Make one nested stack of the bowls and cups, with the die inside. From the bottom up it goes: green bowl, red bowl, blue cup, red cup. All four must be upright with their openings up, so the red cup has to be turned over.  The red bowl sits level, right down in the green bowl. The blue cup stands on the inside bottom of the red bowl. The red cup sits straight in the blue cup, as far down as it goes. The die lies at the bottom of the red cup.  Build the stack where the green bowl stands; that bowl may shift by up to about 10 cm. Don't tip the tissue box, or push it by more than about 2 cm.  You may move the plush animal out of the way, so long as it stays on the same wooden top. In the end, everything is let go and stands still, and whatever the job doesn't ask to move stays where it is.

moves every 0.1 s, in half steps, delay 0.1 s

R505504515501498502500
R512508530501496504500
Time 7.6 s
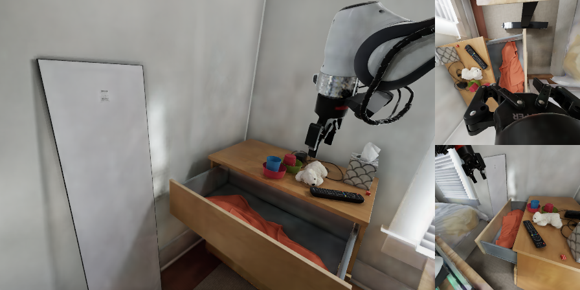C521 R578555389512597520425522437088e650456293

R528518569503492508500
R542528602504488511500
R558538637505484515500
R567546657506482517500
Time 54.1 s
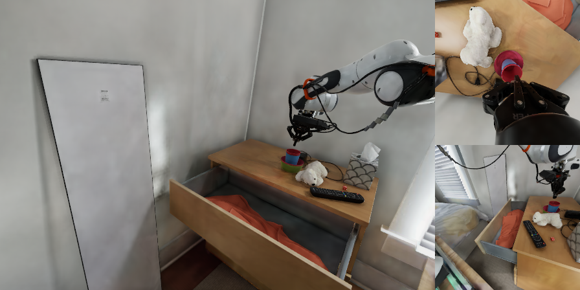C521 R608592508494598519406488533000e624500379

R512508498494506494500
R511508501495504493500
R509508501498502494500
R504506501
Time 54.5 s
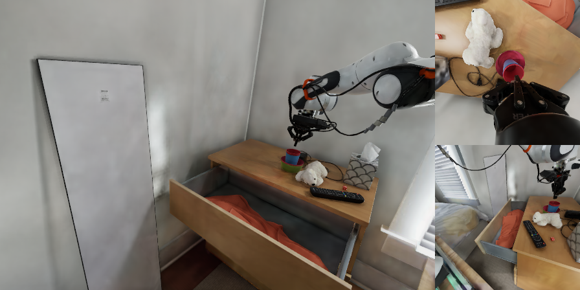C521 R609593508496598517407490535000e624502380

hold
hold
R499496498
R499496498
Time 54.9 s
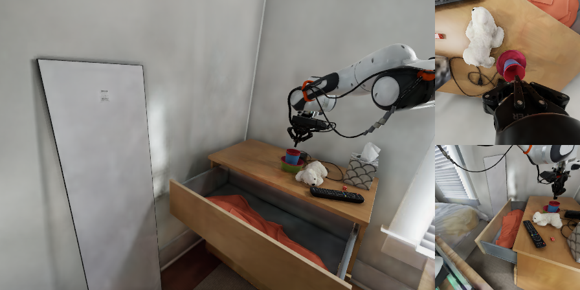C521 R610593508497599517407491536000e624502380

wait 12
R501484496
R501468496
R507436489
R514410485
R548416449501502496500
R581436415500504494500
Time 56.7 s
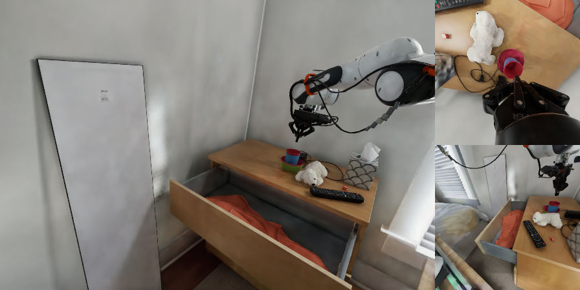C521 R611584508497598517407491536000e625498378

R606474383499506492500
R614500365500504494500
R612536360502502495500
R605560358504500494500
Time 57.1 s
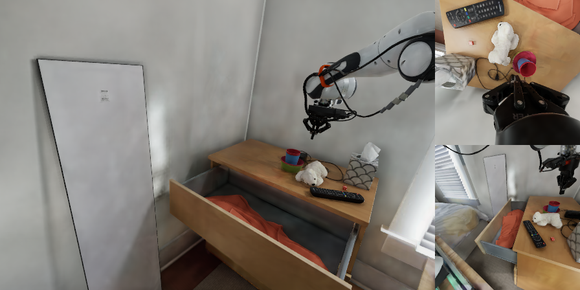C521 R627579496503599516408496540000e628484369

R597584365505498496500
R589596372505498496500
R585604384507498495500
R584604395507498495500
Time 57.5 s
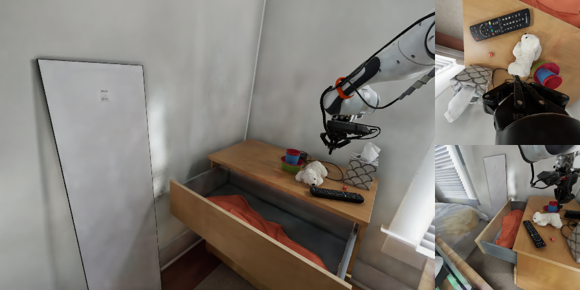C521 R642592477506599515409499542000e632475361

R577598410507498495500
R571590423508498497500
R553564446508498497538
R537548466508498499538
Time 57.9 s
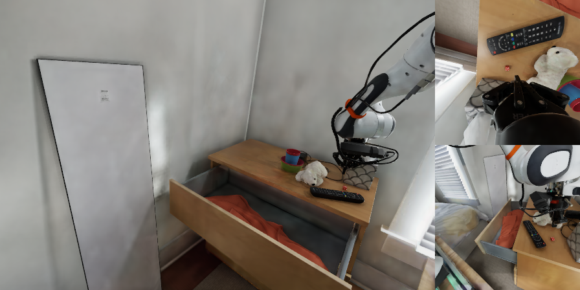C521 R654608463509598515410502543001e634474360

R517526488507496502535
R507512502507496502525
R502504512508498504515
R501502515508498504505
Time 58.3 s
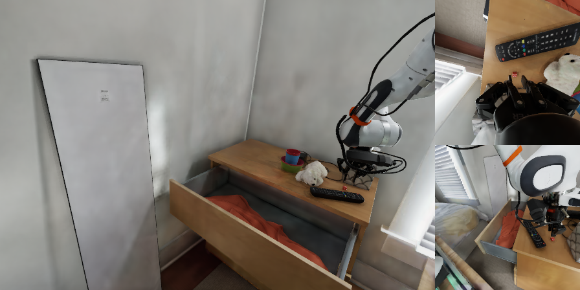C521 R658612458510598515409503542035e635474361

R501502515508498504500
R503502514508498504500
R503502509507500502500
R502504506
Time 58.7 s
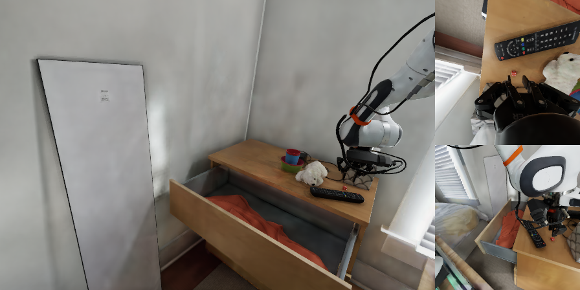C521 R658612459509598517409501542038e635474361

R499504504
R499504503
hold
hold
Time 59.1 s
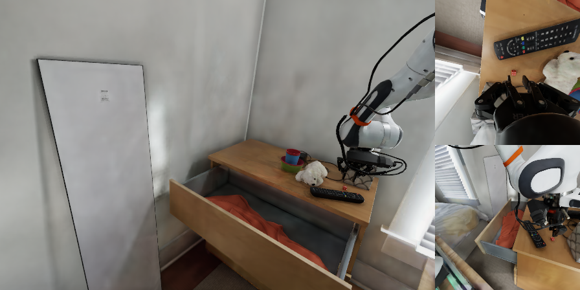C521 R658612460509598519409500542038e635475361

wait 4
R501514504500498500500
R505530507
R506548511500496500500
R507560514
R506558517
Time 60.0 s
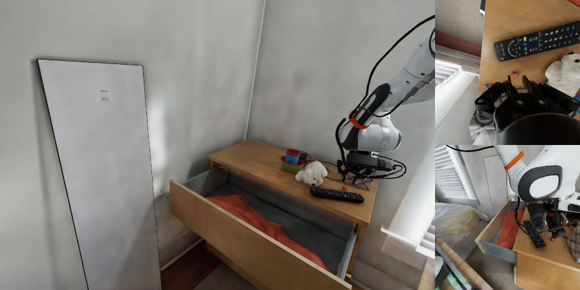C521 R658616459508598519409500541038e636476363

R503550520
R501534521
R498522520
R500510517
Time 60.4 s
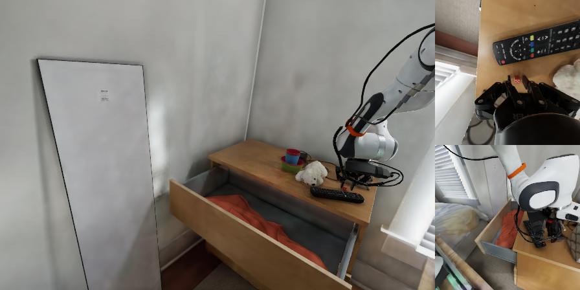C521 R659624460509598519409501540038e636481368

R498502513
R498500511
R498498511
R497500510500498500462
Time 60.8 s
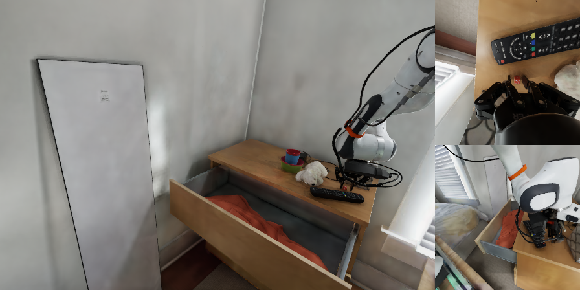C521 R659625461509598519409500540038e636482369

R498500507500498500462
R499502504498500501465
R501502502498500501476
R500502500498500501485
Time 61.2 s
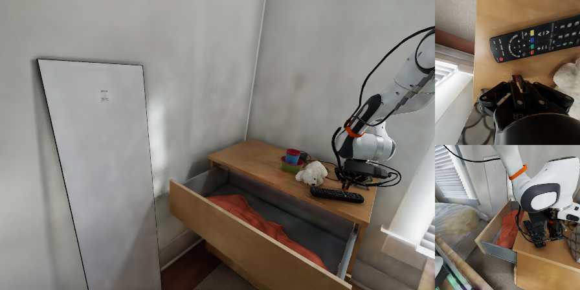C521 R659624462509598519408500540015e636482369

R499502498498500501485
R499502496498500501485
R499502496
R499502496
R499502496
R499502496
R499502496
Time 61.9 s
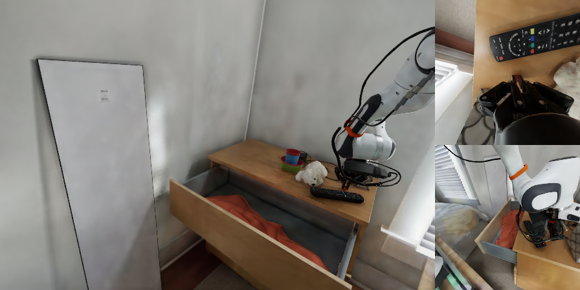C521 R659624462509598519408500540015e636482369

R499502496
R499502496
R499502496
R499502496
R499502496
R499502496
R499502496
R499502496
R499502496
R499484496
R499466496
R497424499
R495380504
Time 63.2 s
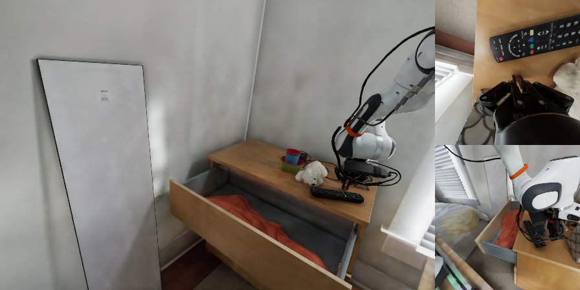C521 R659624462508598518408500540015e636481368

R474348530503498501490
R452334551
R419354579503498501490
R399382599503500501490
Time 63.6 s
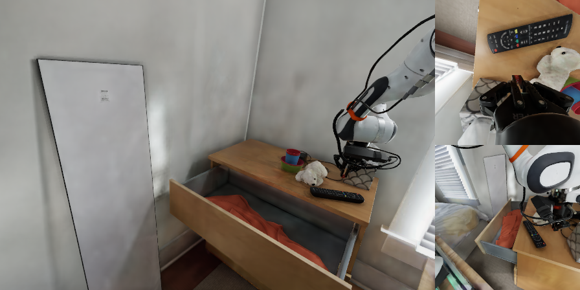C521 R653607466504598517407497538015e636476363

R386418618501502502490
R385444631500502500490
R383468644502502499490
R384486654502504499490
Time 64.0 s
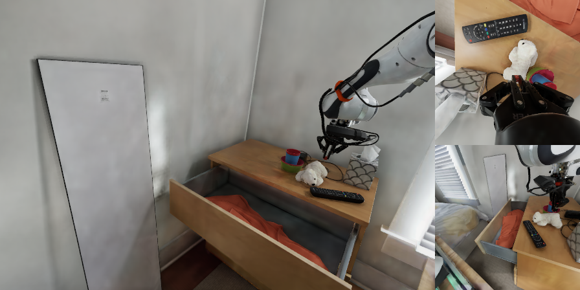C521 R634594480499599516407493535015e632477363

R390500652504504499490
R395504649504504499490
R419506626504506499490
R439502604506506498490
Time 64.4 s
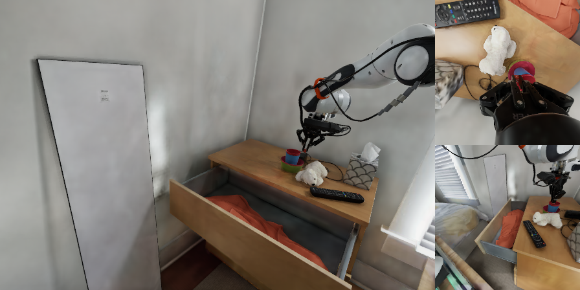C521 R616594497496599514406491533015e627490373

R467496577506506498490
R487490553505508496490
R499484539506508498490
R504482530506508498490
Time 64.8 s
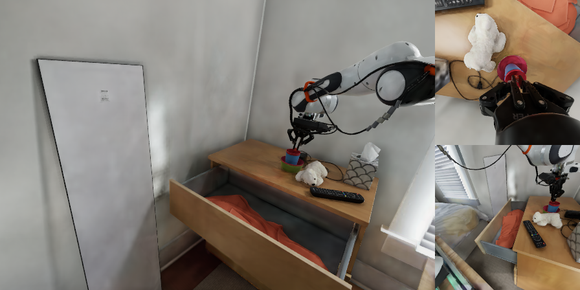C521 R609596505496599514406491533015e626501379

R507480525506508498490
R505482521505508496490
R503486516505506496490
R505492509503504497490
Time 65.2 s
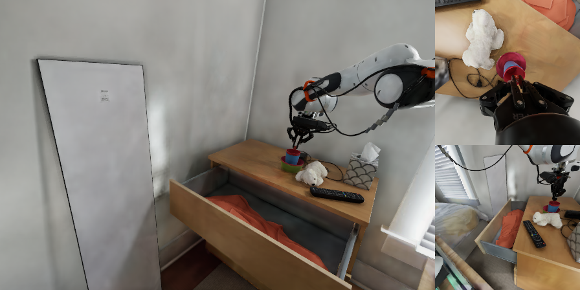C521 R609594507495599516407490535015e626502380

R506498504
R507500502
R506502500
R504502501
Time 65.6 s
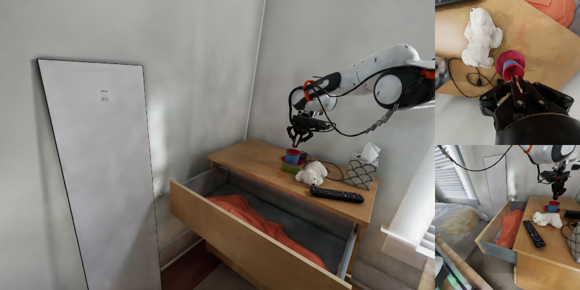C521 R609594508496599516407490536015e626503380

R502500499
hold
hold
hold
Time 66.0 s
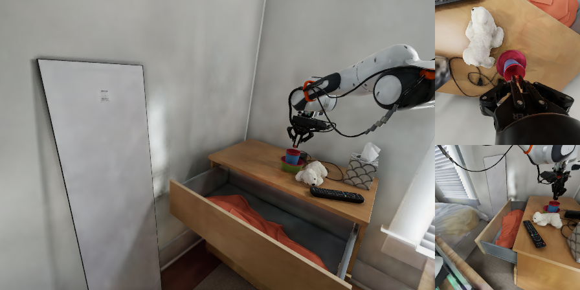C521 R610594508497599516407491536015e626503381

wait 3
R501514502
R499530504
R499548509
R498562513
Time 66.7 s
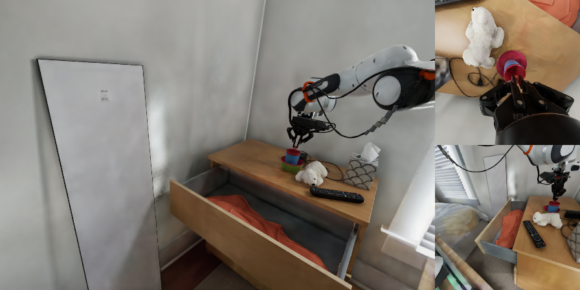C521 R610595508497599516407492536015e625504381

R496564518
R495560523
R493552523
R493546523
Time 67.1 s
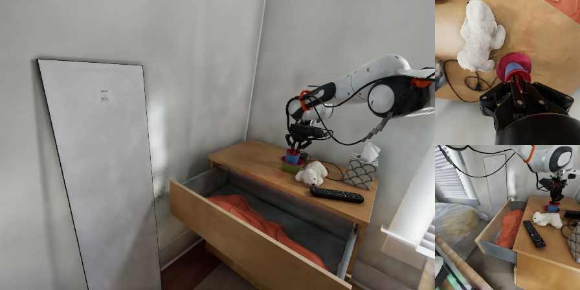C521 R610605508499599515407493536015e625509383

R495532521
R496522520504500505490
R498510518504500505490
R499504515504502505490
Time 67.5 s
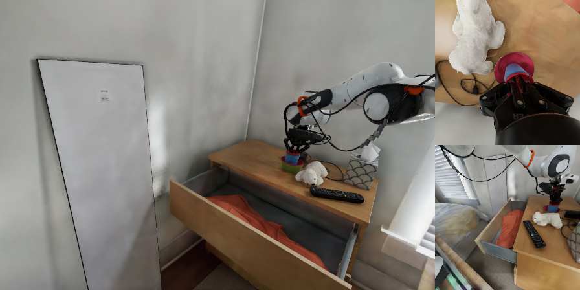C521 R610610509499599515407494536015e624513384

R498500513504502505490
R498500511
R498500511504500505514
R498502511504500505508
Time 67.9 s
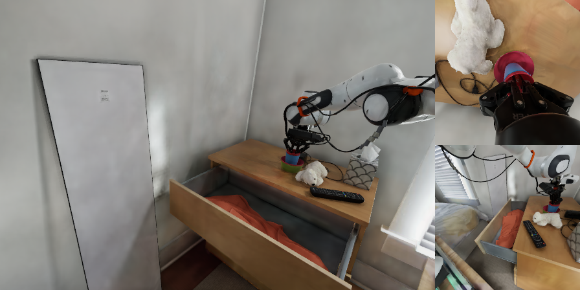C521 R610610510499599516407494536015e625514384

R499502509501500504508
R498502505
R496486499
R495470493
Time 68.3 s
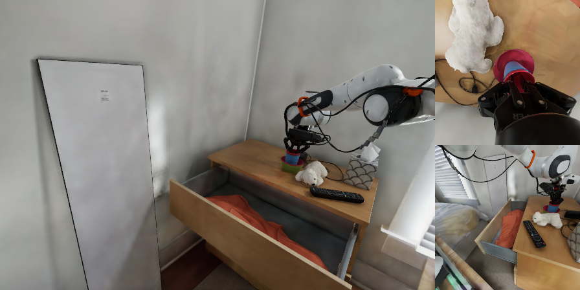C521 R610610511498599517407492536022e625514384

R498430482
R502396470
R505370447
R510360420494498500500
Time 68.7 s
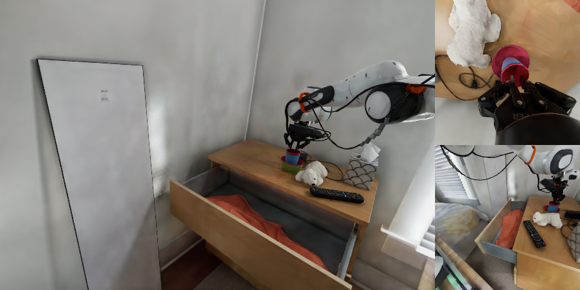C521 R609602513497598520407490536022e626511383

R513386409491498499500
R513414402490498497500
R510454414488498496500
R509482427490496495500
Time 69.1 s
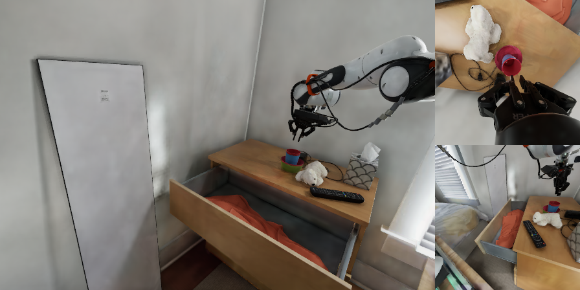C521 R610585509496598521408488537022e626498378

R509498442490498495537
R510502450492498494537
R511498458492498496534
R510494461494498496525
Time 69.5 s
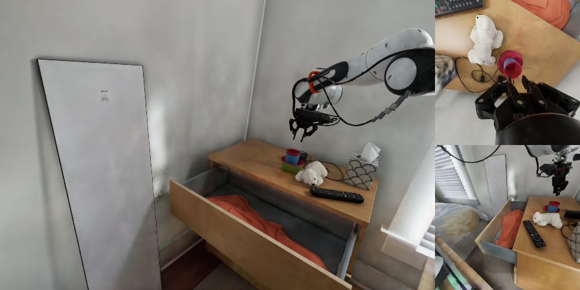C521 R610584505496598519408489537040e626494376

R509494465494498496514
R509500470495498498505
R508510474495498498500
R507514483
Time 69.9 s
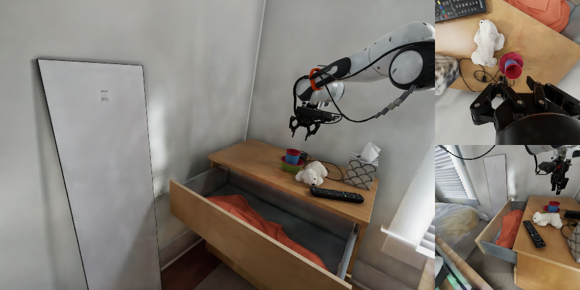C521 R610582502497598519407490536060e626491374

R506514494
R503508501
R500502506
R498500507
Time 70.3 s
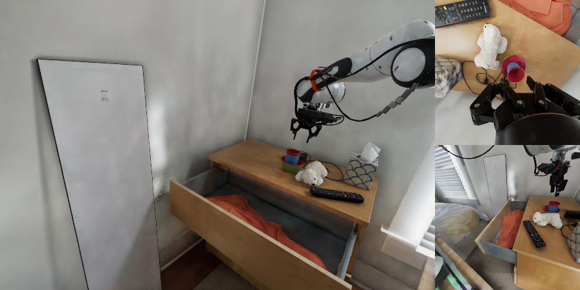C521 R611583500498599517407492536060e626490373

R496500508
R496500508
R496498508
R498498507
R499500509
R499500509
R498500507
R500502506
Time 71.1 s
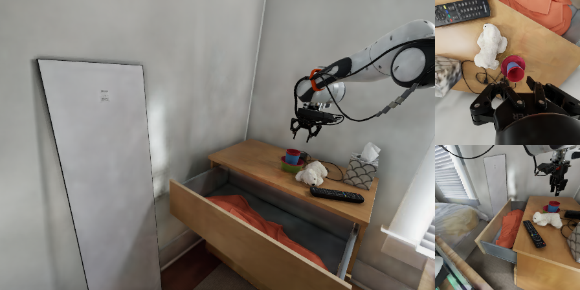C521 R611583500497599517407491536060e626490373

R499504504
R499504504
R499504504
R499504504
hold
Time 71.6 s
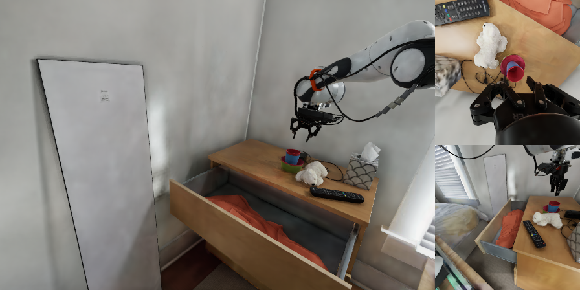C521 R611583501498598517407491535060e626490373

hold
hold
hold
hold
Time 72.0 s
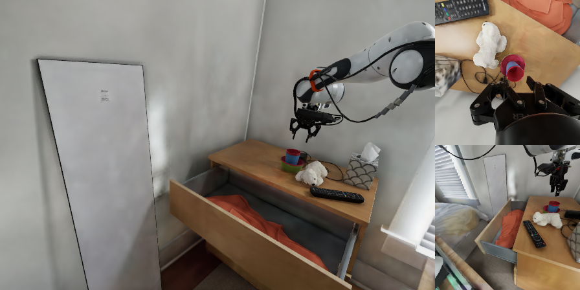C521 R611583501498598517407492535060e626491374

hold
hold
hold
hold
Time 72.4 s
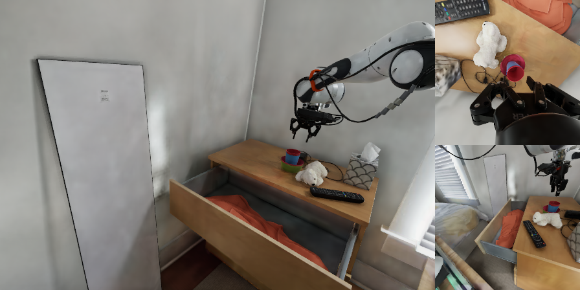C521 R611583501498598517407491535060e626491374

hold
hold
hold
hold
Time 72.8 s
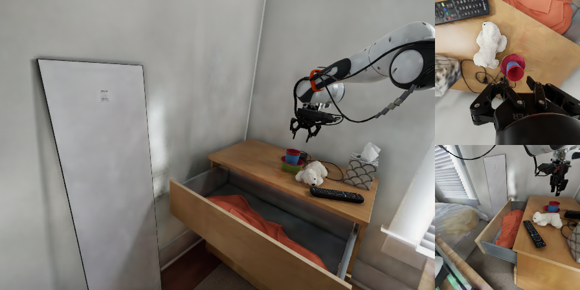C521 R611583501498598517407491535060e626491374

hold
hold
hold
hold
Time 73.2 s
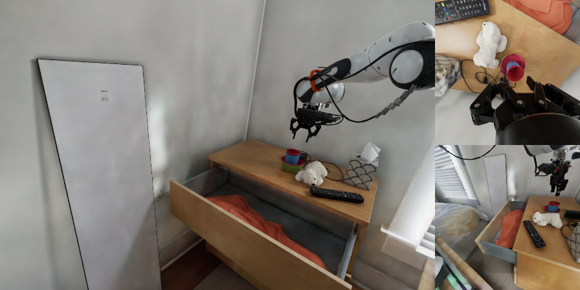C521 R611583501498598517407491535060e626491374

done
